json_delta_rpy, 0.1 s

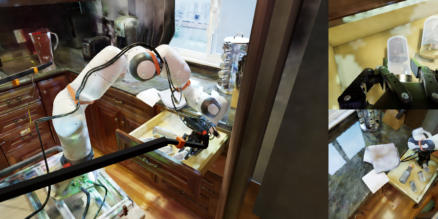R 424 -222 -126, -67 15 -72, 22 98 0, 49. Camera -223 -762 639, 59 62 -51, 73 -69 0

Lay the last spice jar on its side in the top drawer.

{"arm": {"position": {"x": 0.0, "y": 0.1, "z": 2.1}, "grip": 0.68}}
